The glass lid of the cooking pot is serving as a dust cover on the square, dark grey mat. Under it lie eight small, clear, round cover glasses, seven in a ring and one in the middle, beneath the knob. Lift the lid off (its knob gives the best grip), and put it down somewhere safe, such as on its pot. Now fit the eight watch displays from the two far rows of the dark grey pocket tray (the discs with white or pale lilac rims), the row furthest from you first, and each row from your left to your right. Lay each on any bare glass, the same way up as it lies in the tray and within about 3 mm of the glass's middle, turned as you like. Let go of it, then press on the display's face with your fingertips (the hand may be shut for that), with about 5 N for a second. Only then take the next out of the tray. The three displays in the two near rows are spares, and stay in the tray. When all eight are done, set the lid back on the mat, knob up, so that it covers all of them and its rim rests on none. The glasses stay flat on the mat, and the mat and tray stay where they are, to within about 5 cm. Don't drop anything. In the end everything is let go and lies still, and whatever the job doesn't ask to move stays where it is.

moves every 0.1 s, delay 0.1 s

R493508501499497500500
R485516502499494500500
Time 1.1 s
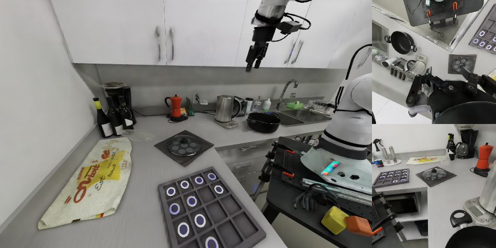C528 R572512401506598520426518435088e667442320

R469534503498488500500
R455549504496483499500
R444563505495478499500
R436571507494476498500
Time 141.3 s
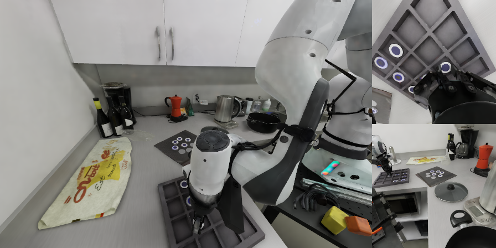C528 R507626299500600500466500406035e578476329

R503499506500501500466
R503499506500501500465
R503499506
R503499506
R503499506
R503499506
R506493507
R508487507
R509476508
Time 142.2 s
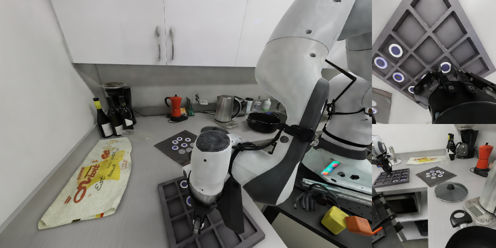C528 R507626299499600500466499406035e579475330

R510465508
R506455523
R503449538
R500458562
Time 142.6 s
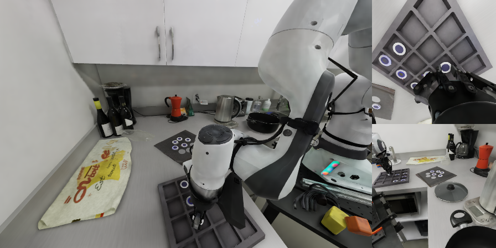C528 R506621301497600500466499406035e580472331

R500470579500500496490
R500482589500500496490
R500490590499500496490
R499492587499500496490
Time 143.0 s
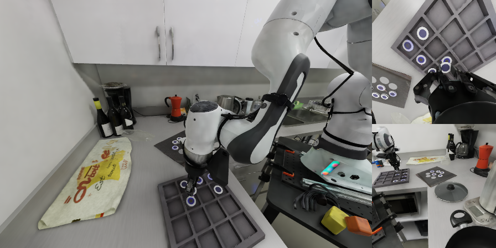C528 R501614327497600501465500406035e583468342

R497493584499499496490
R493493582498499497490
R489493581498499497490
R486496582498500497490
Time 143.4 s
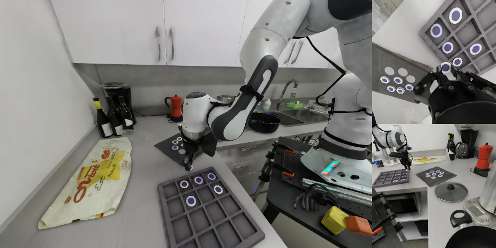C528 R499614351497600502465501406035e584468352

R485498582498500497490
R484500578498500497490
R484501574497499497490
R486508558497499497490
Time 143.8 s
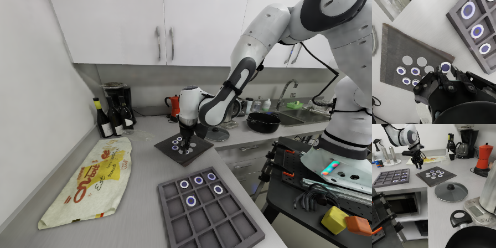C528 R494613380498600502465501406035e583472364

R488514544497499498490
R492519525497500498490
R494521512497500498490
R496518504497500498490
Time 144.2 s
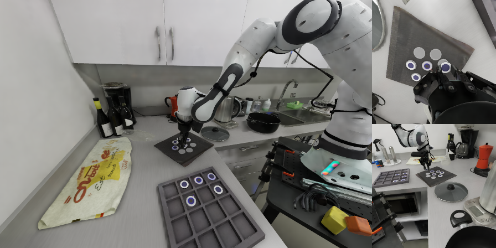C528 R492618392498600502465501406035e582479369

R497514501498500498490
R498508501
R498505501
R498500501
